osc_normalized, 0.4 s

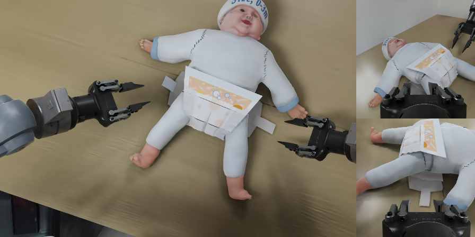R 422 -154 63, 8 67 -74, 100 -6 6, 48. L 386 177 168, 55 -62 -57, -78 -62 -7, 37. Camera 175 31 1090, 20 6 -98, 30 -95 0

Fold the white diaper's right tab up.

[0.010, -0.008, -0.102, 0.069, 0.082, -0.198, 0.23, -0.119, 0.251, 0.005, -0.076, 0.000, 0.006, 0.04]
